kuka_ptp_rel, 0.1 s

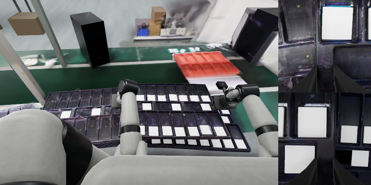R joints -3 33 6 -98 23 67 -12, 536 -370 61, 44 2 -90, 2 -100 -1, 23. L joints 13 -22 -7 -110 -58 81 -33, 528 133 60, 39 1 -92, 1 -100 -1, 24. Torso joints 720. Base. Camera 62 56 656, 69 -1 -73, 1 -100 2

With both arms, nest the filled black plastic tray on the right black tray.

R: GRIP(0.0)
L: GRIP(0.0)
SET_base({forward -0.2, left -4.8, turn_left -0.05})
